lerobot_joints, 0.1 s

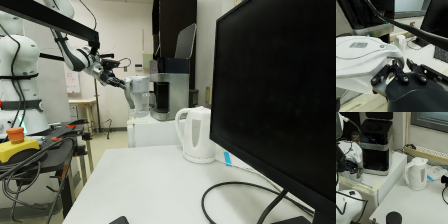R joints 39 -6 -1 -156 -88 119 -32, 437 96 194, 70 -58 -43, -63 -77 0, 40. Camera 364 -817 221, 34 92 -19, 94 -34 0
{"j1.pos": 38.7, "j2.pos": -6.1, "j3.pos": -0.7, "j4.pos": -156.5, "j5.pos": -87.9, "j6.pos": 118.5, "j7.pos": -31.5, "grip.pos": 45}

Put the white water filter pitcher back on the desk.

{"j1.pos": 38.8, "j2.pos": -6.1, "j3.pos": -0.6, "j4.pos": -156.4, "j5.pos": -87.8, "j6.pos": 118.5, "j7.pos": -31.5, "grip.pos": 0}
